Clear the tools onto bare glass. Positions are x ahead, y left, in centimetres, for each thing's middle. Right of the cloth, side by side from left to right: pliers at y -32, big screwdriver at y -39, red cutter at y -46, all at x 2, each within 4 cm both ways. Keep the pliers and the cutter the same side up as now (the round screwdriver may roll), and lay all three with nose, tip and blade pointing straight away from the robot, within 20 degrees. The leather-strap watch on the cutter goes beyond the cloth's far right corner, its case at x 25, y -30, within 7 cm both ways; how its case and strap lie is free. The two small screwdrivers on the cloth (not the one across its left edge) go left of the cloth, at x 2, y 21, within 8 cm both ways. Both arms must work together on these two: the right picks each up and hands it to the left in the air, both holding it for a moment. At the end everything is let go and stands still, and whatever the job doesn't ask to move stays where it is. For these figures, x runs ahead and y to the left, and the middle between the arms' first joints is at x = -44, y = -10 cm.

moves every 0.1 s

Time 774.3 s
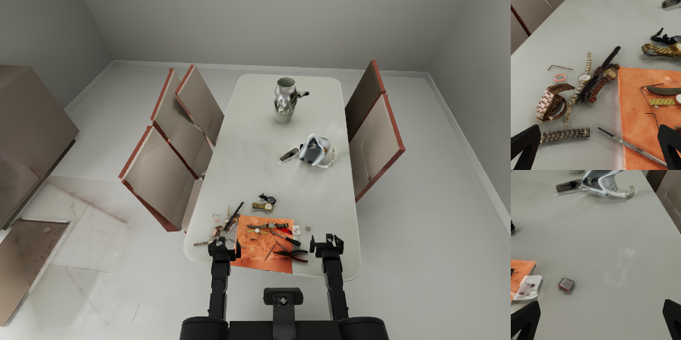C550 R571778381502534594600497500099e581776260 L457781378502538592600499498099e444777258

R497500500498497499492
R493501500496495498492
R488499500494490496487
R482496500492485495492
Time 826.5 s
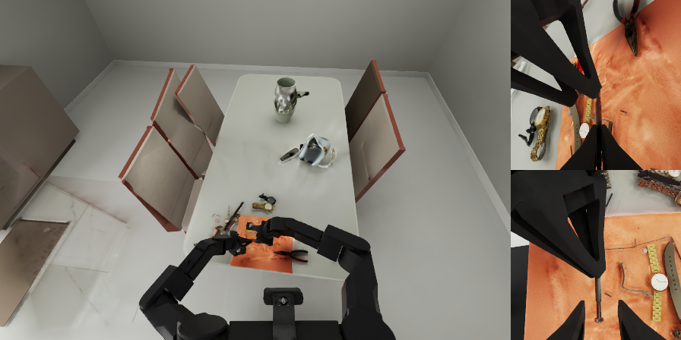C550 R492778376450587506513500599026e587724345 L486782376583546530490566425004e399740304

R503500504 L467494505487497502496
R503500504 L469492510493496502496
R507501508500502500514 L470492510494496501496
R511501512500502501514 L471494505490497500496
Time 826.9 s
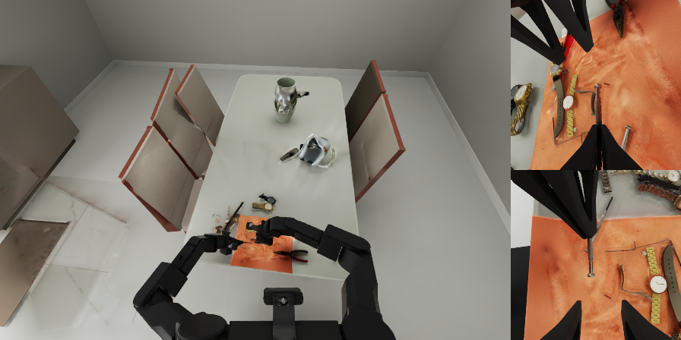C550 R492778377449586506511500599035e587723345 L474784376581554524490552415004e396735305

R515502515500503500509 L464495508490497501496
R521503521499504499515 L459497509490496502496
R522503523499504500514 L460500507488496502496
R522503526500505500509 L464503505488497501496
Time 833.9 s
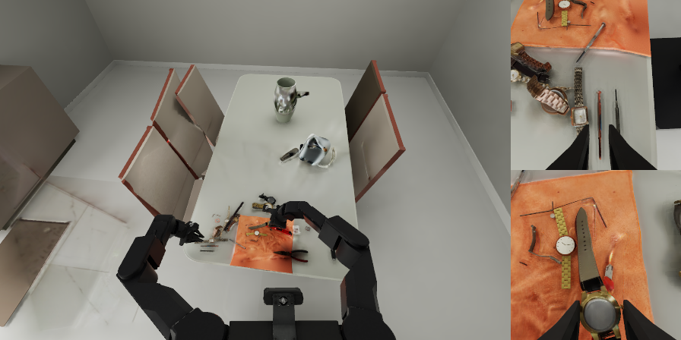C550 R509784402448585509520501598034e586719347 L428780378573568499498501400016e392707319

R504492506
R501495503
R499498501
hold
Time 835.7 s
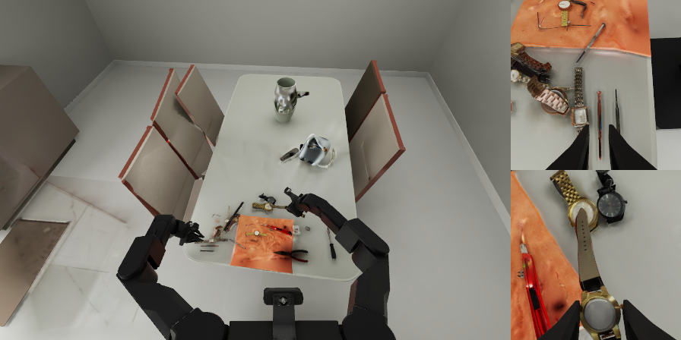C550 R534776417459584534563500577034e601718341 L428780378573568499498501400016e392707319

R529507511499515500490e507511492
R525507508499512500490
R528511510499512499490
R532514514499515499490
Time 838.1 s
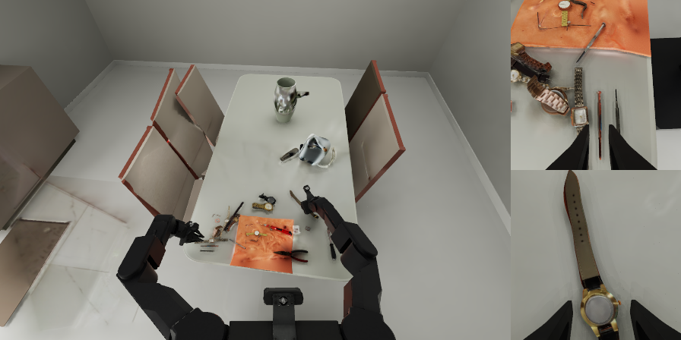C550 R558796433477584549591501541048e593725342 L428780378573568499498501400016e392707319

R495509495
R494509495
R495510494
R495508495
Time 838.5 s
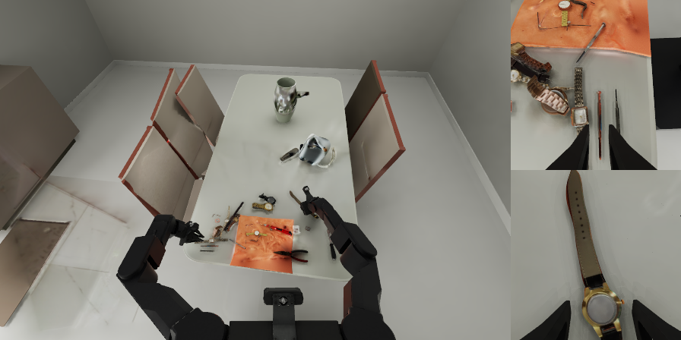C550 R557797432477584549591501542049e593725342 L428780378573568499498501400016e392707319

R496505497
R499502499
hold
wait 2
R500495500
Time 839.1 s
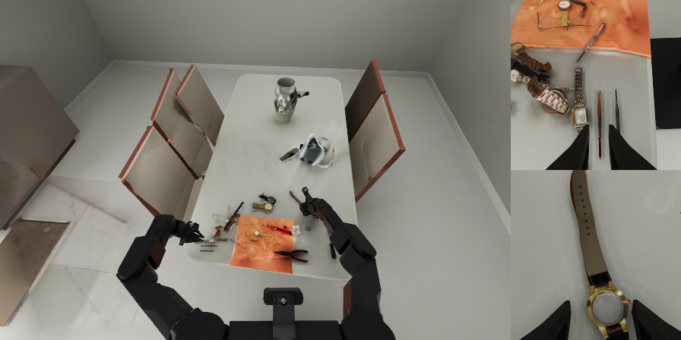C550 R557798432477585548591500542049e593726342 L428780378573568499498501400016e392707319

R500490500
R496478498500498501500
R496468497500496501500
R492469490501492501500
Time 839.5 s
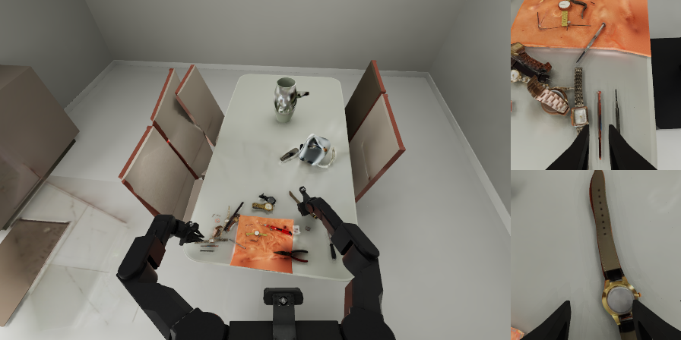C550 R553793429476586545588500547049e595725341 L428780378573568499498501400016e392707319

R485474484502488500500
R482480486501489501500
R479489482500489500500
R479496478500488499500
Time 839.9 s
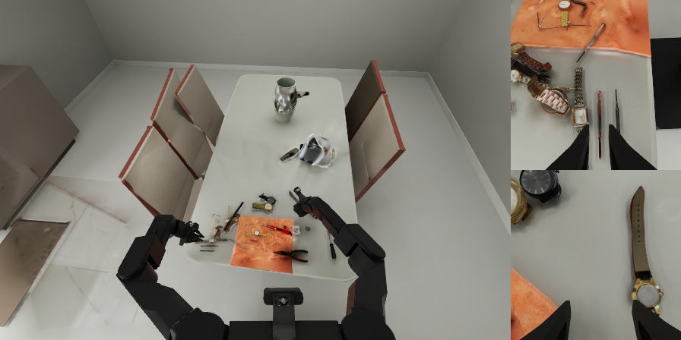C550 R545787423469586541581500559049e599724339 L428780378573568499498501400016e392707319

R476498473500486500500
R487500481499492499500
R488499482499492499500
R484498480500490499500
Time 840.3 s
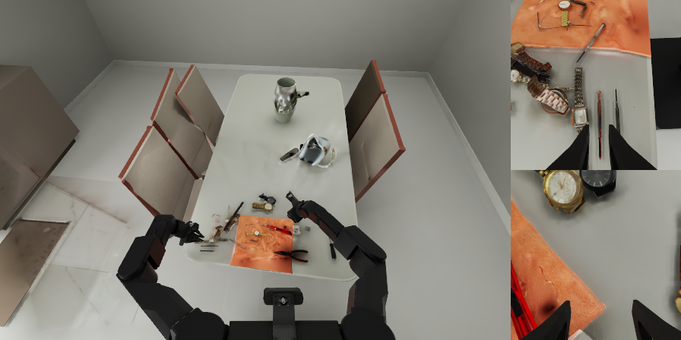C550 R536786415464586536571501570049e600726338 L428780378573568499498501400016e392707319

R478498474500487499500e503507494
R486500480499491499500e502507495
R484499482499492501505
R480495483500490500505
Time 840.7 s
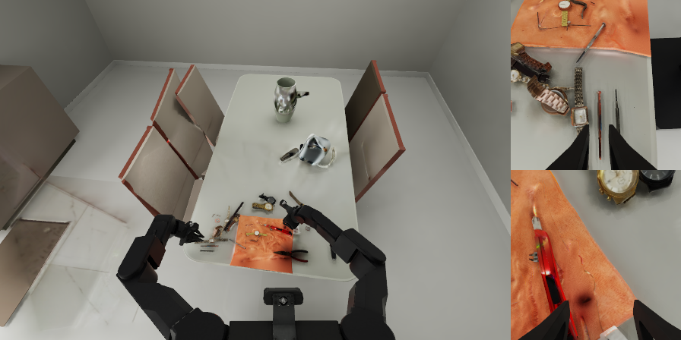C550 R529788406461587529561500580052e600728337 L428780378573568499498501400016e392707319

R476494480500489500500
R479496483500491500500
R481498486500491500500
R485501488500491500500
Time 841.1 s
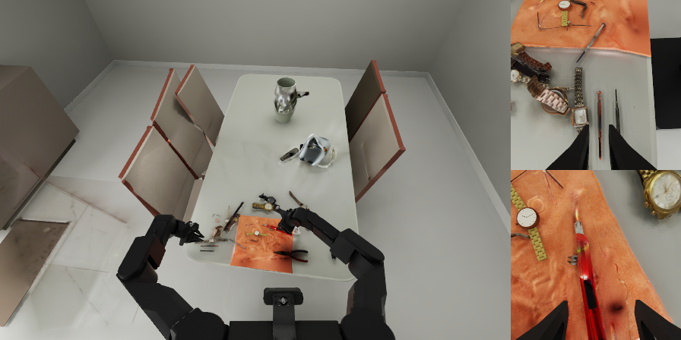C550 R522787401458588524551501586053e599728338 L428780378573568499498501400016e392707319

R488501490500493500500
R490500493500495500500
R492499495500495500500
R493498496500496500500
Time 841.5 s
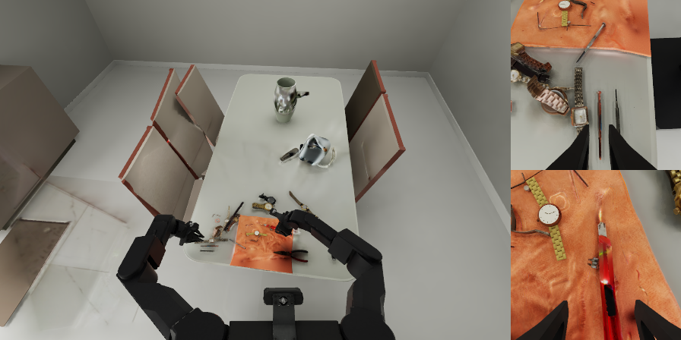C550 R518788396457588520544501590053e597728338 L428780378573568499498501400016e392707319

R496501500
R497503501501498500500
R498505501
R501505503
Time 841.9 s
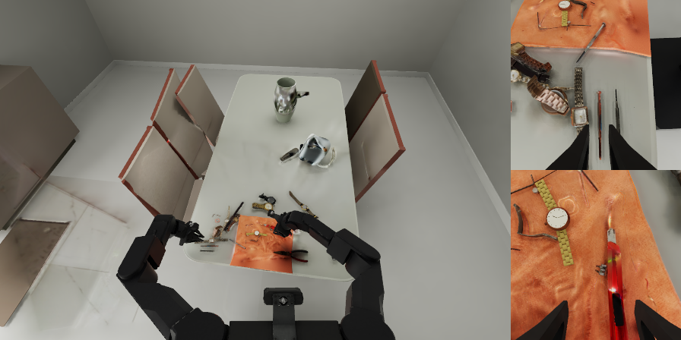C550 R516789396456588519541501591053e596729339 L428780378573568499498501400016e392707319

R503504504
R503502504
R502500503
R501499502
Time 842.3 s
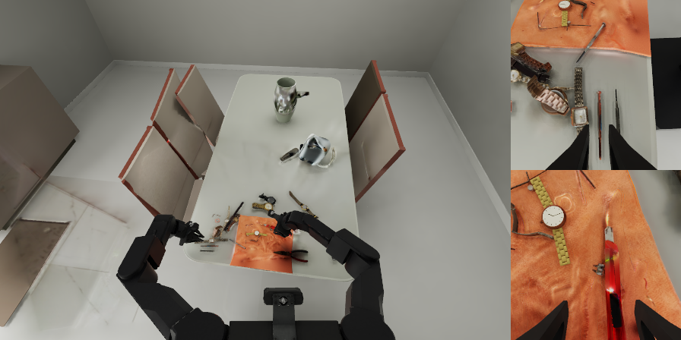C550 R516790396456588519541501591053e596729339 L428780378573568499498501400016e392707319

R501499502
R501499502
R501500502
hold
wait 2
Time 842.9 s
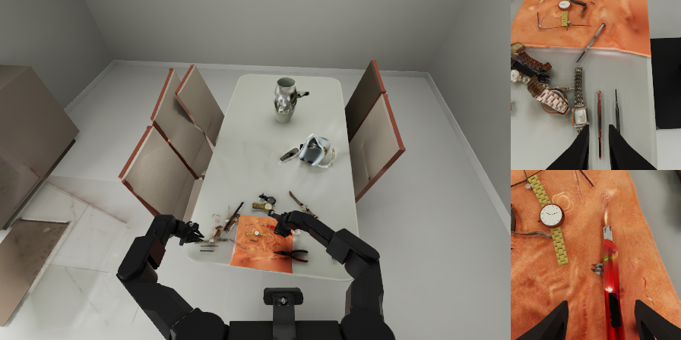C550 R517791397456588519541501591053e595729339 L428780378573568499498501400016e392707319

hold
R505503501500499500492
R509508502500499500492
R512513505500500499490
R511516506499501499495
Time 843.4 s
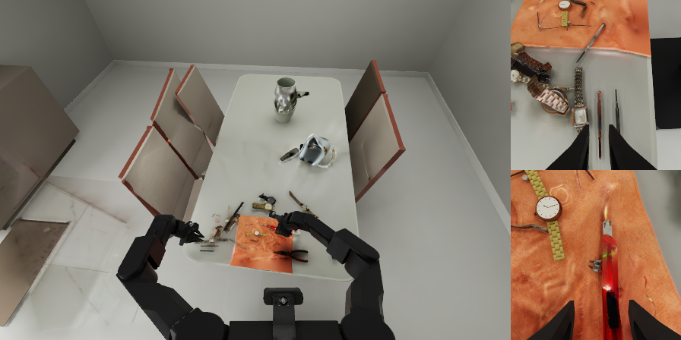C550 R518794397455587518539501592042e595729339 L428780378573568499498501400016e392707319

R508515506
R503512504
R500507502
R501504501
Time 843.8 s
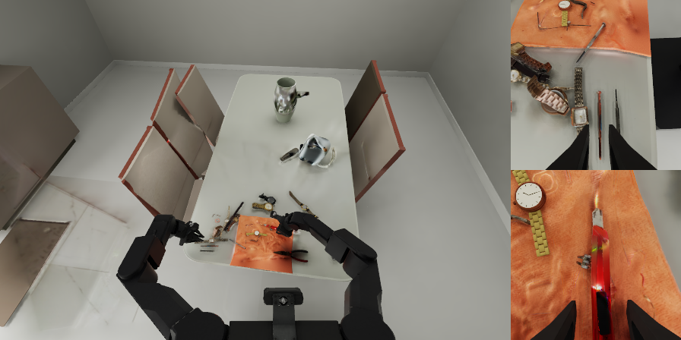C550 R519797399456588518540501592040e593729340 L428780378573568499498501400016e392707319

R501502501500500499460
R501501500500500499460
R500501500500500500475
R500500500500500500484
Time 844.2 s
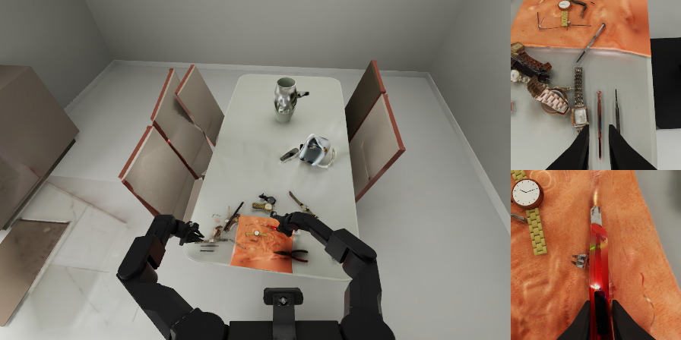C550 R520798399456588518540501592017e593729340 L428780378573568499498501400016e392707319

R500500500500500500484
R500500500500500500484
R500494500
R500488500
R500480500
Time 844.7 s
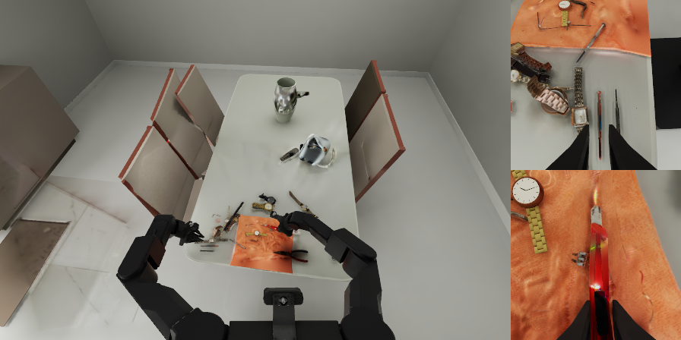C550 R520797398458589517540501592017e593729340 L428780378573568499498501400016e392707319

R499473501
R501477504
R505486505502501502490
R505495502
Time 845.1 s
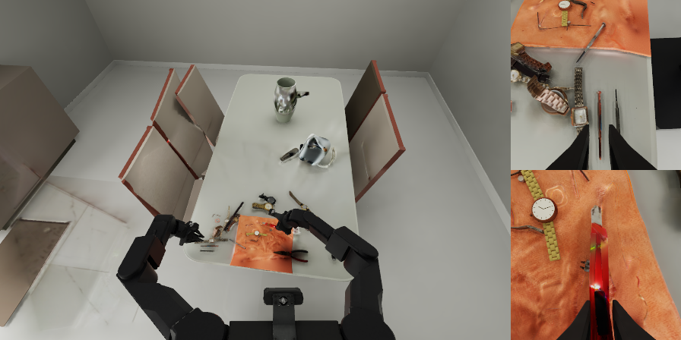C550 R518792398457589517539501592017e594727340 L428780378573568499498501400016e392707319

R505497501
R505497501
R505497501
R504497501
R501498500
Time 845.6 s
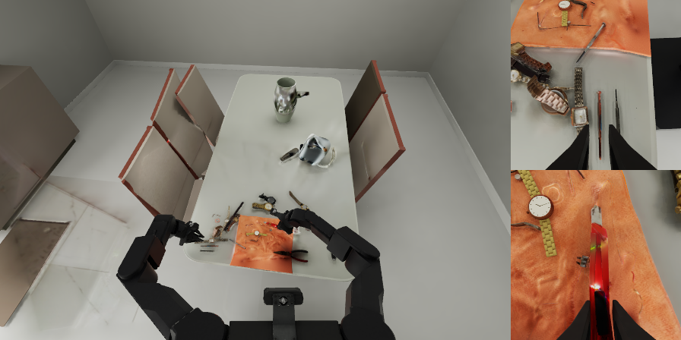C550 R520791399457588518539501592017e595727340 L428780378573568499498501400016e392707319

hold
hold
hold
hold
R507497498500504500490
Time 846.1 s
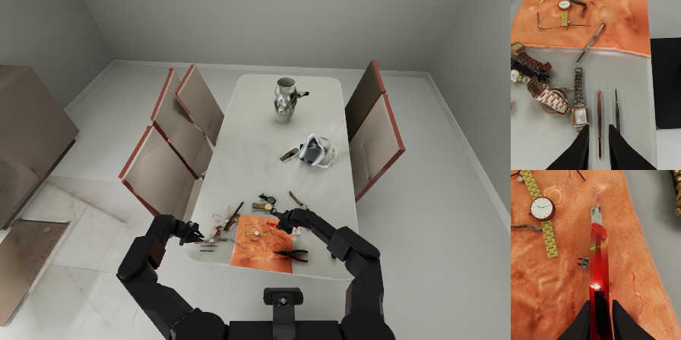C550 R520790399457588519541501591017e597727339 L428780378573568499498501400016e392707319

R513494497500507500490
R524493491500510500490
R531495487500513500490
R527496485500510501490
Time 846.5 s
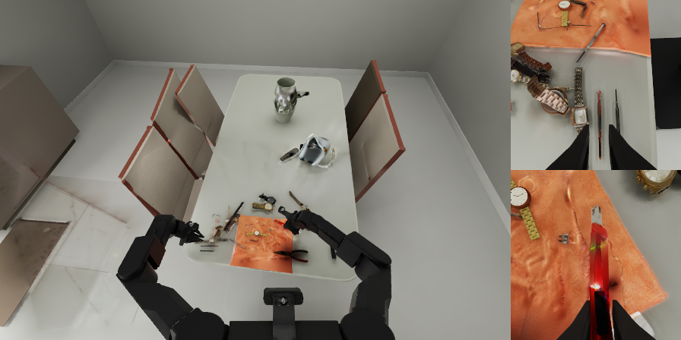C550 R530787397461588526556500583017e606728334 L428780378573568499498501400016e392707319

R526498485500509501490
R527498486500511500490
R532500484500511500490
R534501485500512500490
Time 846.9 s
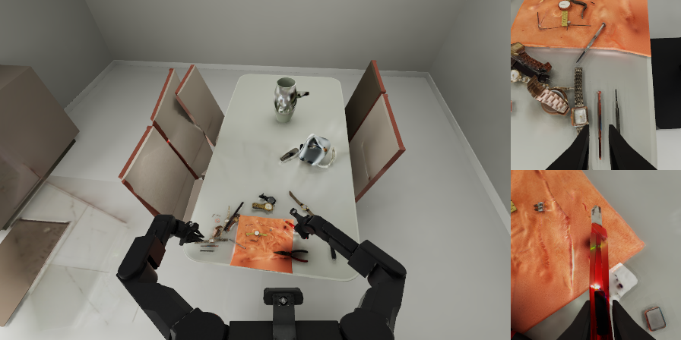C550 R543787393466588533569500572017e616730325 L428780378573568499498501400016e392707319

R534501485499512500490e522508472
R531500485499511501490e520507473
R532501486500512501490
R535501487500512500490
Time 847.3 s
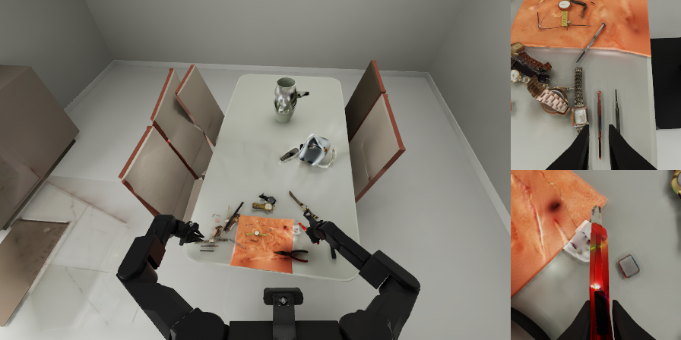C550 R558787389472588538582501558017e624731315 L428780378573568499498501400016e392707319

R535500487501512500490
R534501486500513500490
R533501485499512500490
R533501486500512500490
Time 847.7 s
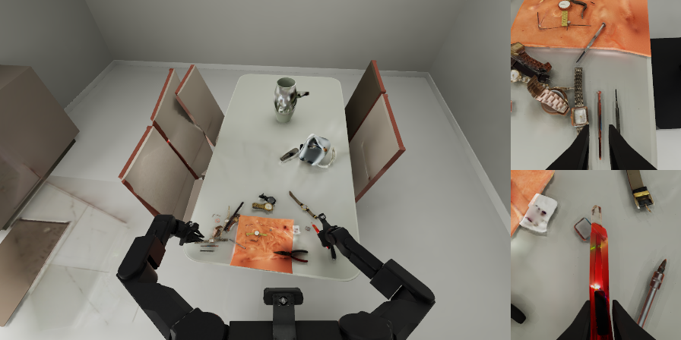C550 R572787385480588543591501541017e631730306 L428780378573568499498501400016e392707319

R534501488500512499490
R534502486499512500490
R534502487500512500490e511500476
R535506488500513499490e509502477
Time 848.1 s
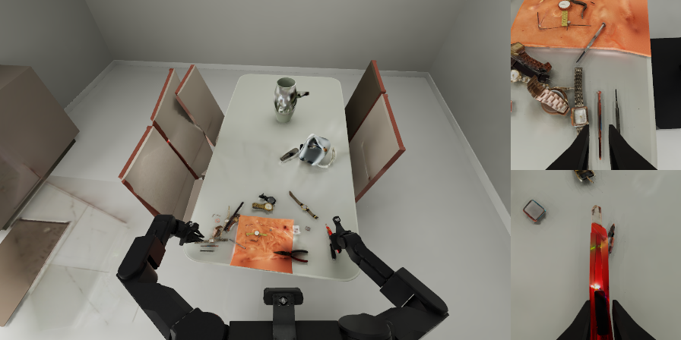C550 R584787381487588546597501526017e636728298 L428780378573568499498501400016e392707319

R533510491500514500490
R527510493500511500490
R519507495499507499490
R515511498499506499490
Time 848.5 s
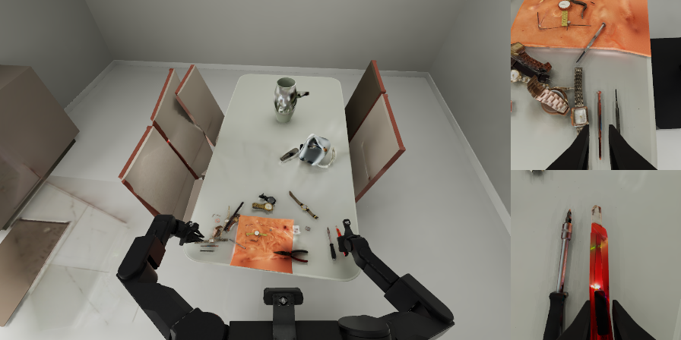C550 R595789379494587548599501511017e638729293 L428780378573568499498501400016e392707319

R513514500499506500490
R513518499498506500490
R511517499498505500490
R504512500499503500490
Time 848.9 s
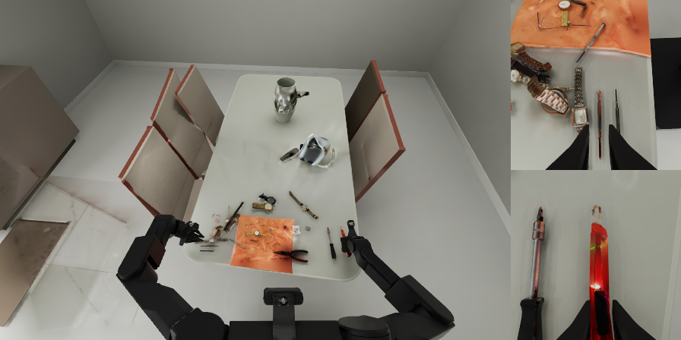C550 R600792379498588548600500504017e638729292 L428780378573568499498501400016e392707319

R499511501
R496512502
R497514502
R498514502
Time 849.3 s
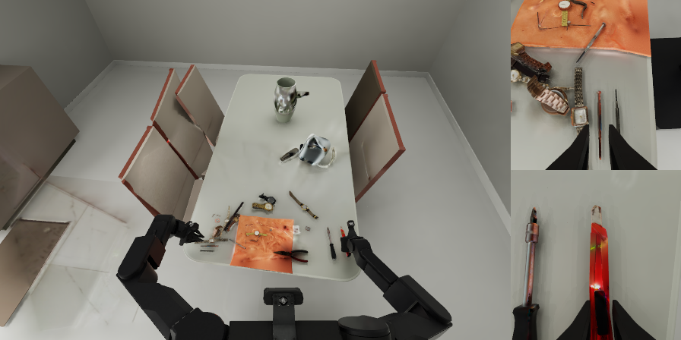C550 R600795380498588548600500503017e637731293 L428780378573568499498501400016e392707319

R498513501
R497512501
R497509501499500500520
R497508500499500500520
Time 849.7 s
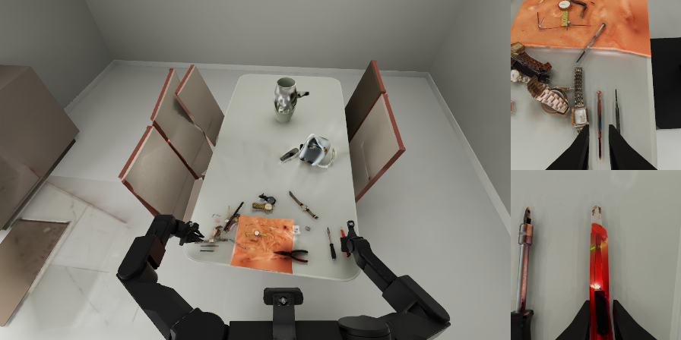C550 R601796380498588548600501502025e637731293 L428780378573568499498501400016e392707319

R497507499499500500518
R497506500
R497506500
R497507500
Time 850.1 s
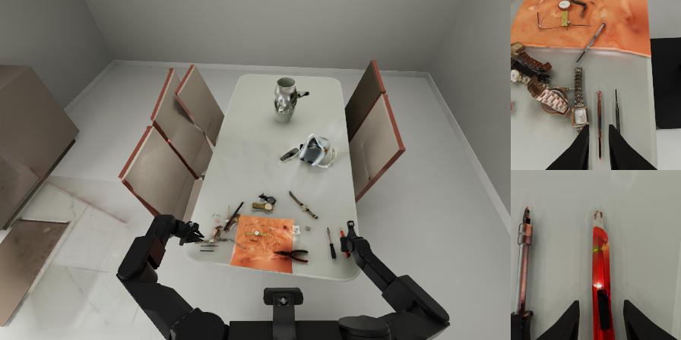C550 R600797380498588548600501502035e636732293 L428780378573568499498501400016e392707319

R497505499
R498503499
R499502499
R499502499
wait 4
R500495500
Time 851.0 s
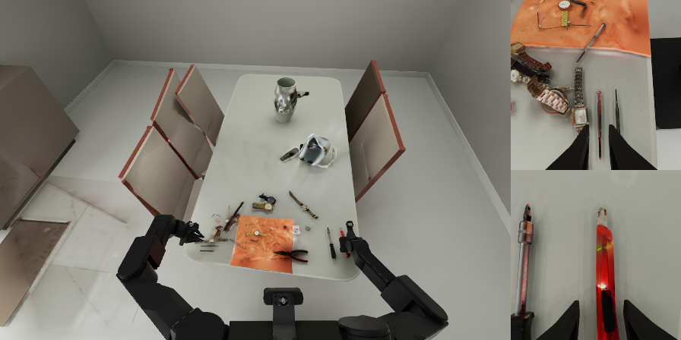C550 R600798380498588547600501502035e636732293 L428780378573568499498501400016e392707319

R500491500
R497478500500498500500
R494467500501495500500
R486464502503489500500
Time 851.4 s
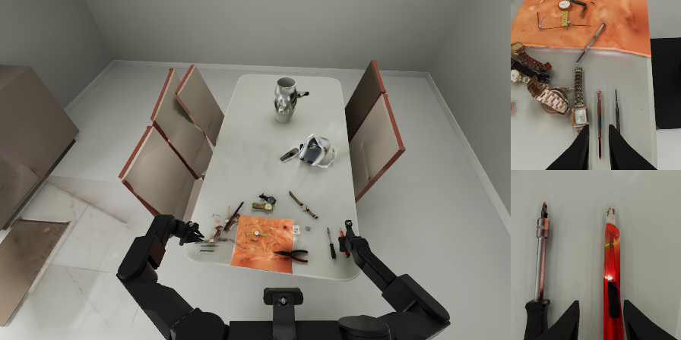C550 R597792379496589545600501507035e637731294 L428780378573568499498501400016e392707319

R480471499503484500500
R469484493502481500508
R465492490501481500508
R477494494501487500505
